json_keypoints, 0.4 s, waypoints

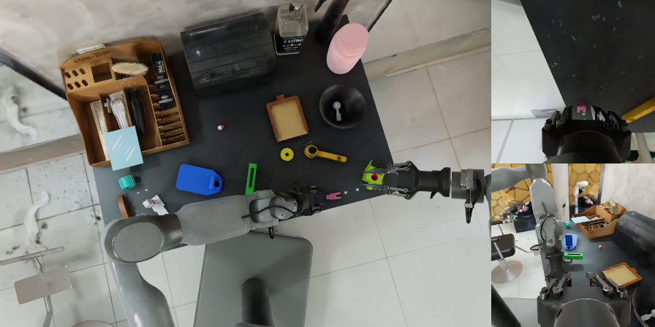R 533 -187 252, -3 84 -54, 100 5 2, 30. L 482 -140 22, 20 -68 -70, 96 27 1, 38. Camera 421 114 1150, 12 1 -99, 14 -99 1
{"right": {"points": [536.9, -288.2, 316.9, 508.0, -188.5, 251.7, 558.3, -186.1, 252.5]}, "left": {"points": [458.4, -58.6, 106.9, 510.0, -132.6, 22.5, 453.7, -148.4, 22.2]}}

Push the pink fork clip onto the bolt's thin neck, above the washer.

{"right": {"points": [536.9, -288.2, 316.8, 508.2, -188.5, 251.6, 558.2, -186.1, 252.4]}, "left": {"points": [461.9, -67.6, 95.6, 511.2, -142.2, 11.3, 460.0, -156.7, 10.9]}}
